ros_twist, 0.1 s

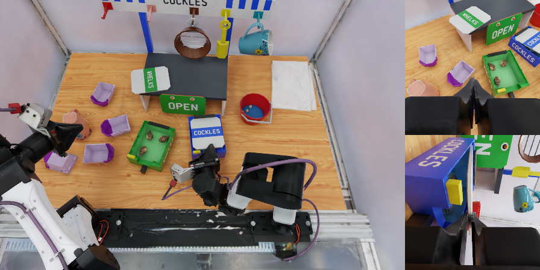R 238 -75 74, 96 22 -19, 19 3 98, 5. L 215 294 260, 84 -50 -22, -52 -86 -1, 0. Camera -112 -39 855, 46 -1 -89, 0 -100 2

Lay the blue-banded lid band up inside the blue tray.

right_twist: {linear: {x: 0.000, y: 0.000, z: 0.000}, angular: {x: 0.00, y: 0.00, z: 0.00}}
right_gripper: {position: 0.000}
left_twist: {linear: {x: 0.000, y: 0.000, z: 0.000}, angular: {x: 0.00, y: 0.00, z: 0.00}}
left_gripper: {position: 0.000}
